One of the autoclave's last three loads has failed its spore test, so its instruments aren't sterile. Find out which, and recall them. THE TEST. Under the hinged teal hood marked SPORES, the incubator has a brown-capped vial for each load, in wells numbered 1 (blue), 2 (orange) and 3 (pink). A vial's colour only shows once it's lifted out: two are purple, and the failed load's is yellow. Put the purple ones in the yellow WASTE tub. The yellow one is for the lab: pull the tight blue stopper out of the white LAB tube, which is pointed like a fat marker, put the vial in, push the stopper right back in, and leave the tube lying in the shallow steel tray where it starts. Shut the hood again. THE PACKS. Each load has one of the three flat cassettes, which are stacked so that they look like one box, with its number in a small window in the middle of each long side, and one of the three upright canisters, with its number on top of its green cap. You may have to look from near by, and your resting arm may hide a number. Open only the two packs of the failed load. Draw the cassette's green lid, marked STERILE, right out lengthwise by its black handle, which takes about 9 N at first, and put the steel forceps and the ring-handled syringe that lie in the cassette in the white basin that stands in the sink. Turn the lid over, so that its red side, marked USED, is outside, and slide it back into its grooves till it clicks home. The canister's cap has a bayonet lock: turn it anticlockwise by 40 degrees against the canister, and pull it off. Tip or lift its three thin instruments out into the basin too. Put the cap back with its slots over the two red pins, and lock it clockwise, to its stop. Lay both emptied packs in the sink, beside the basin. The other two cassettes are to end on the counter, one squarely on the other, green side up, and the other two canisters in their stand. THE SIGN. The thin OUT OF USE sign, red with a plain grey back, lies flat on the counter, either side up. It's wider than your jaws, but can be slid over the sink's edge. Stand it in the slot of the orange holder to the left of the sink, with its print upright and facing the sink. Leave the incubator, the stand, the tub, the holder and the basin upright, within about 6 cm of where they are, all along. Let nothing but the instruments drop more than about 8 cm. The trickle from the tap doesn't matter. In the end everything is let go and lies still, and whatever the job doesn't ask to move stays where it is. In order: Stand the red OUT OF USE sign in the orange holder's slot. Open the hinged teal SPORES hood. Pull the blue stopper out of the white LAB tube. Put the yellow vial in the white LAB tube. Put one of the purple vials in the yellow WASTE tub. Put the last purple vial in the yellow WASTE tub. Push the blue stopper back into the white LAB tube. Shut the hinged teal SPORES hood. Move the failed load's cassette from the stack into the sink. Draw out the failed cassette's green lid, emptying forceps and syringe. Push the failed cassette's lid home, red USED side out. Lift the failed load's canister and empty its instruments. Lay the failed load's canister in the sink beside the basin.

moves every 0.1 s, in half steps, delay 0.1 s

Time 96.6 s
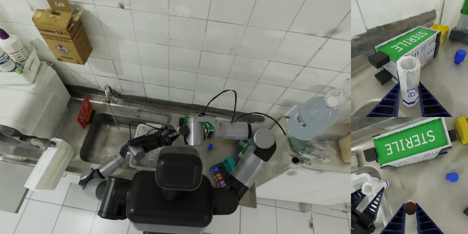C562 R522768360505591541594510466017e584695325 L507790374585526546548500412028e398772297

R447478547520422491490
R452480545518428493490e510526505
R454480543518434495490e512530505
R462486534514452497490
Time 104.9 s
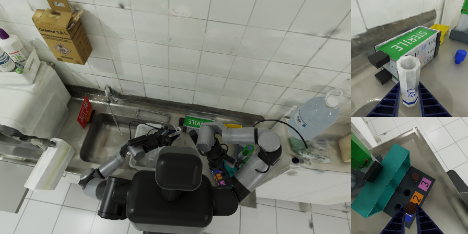C562 R563778313547582467442500418017e591693319 L507790374585526546548500412028e398772297

hold
R501494516499490510490
R502490530495480518490
R503484548496470528490
R503478560494462536490
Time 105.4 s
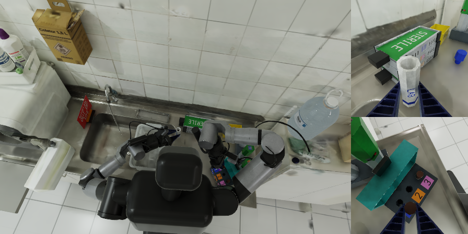C562 R564776317542585470453492412017e594693316 L507790374585526546548500412028e398772297

R506478570494460538490
R508480574494460536490
R523490593500466532490
R536500612508470530490
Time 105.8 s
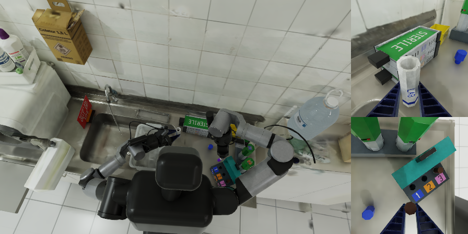C562 R565772332527593476488479403017e600694310 L507790374585526546548500412028e398772297

R549512619513482521490
R557520621517492513490
R561528617518496507490
R563534615520500505490
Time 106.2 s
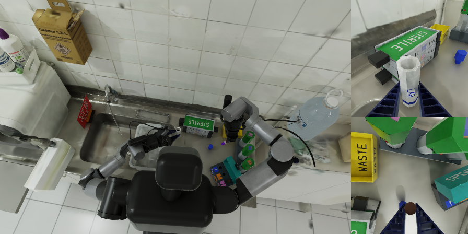C562 R576775357516598489505488401017e601698311 L507790374585526546548500412028e398772297

R563534613522502503490
R564534611522502501490
R551542583516502501490
R537552560510502501490
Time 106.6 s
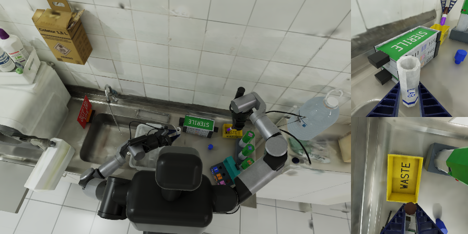C562 R588782379513599504506504400017e600703315 L507790374585526546548500412028e398772297

R520566529
R506574508
R502560498
R500542498e502528502
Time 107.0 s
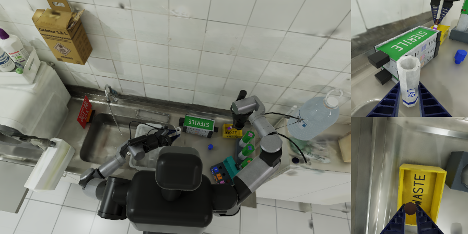C562 R591795385513599508505507400017e598709318 L507790374585526546548500412028e398772297

R500520500500502500514e504520500
R496506498500500500512
R496502500500500500508
hold
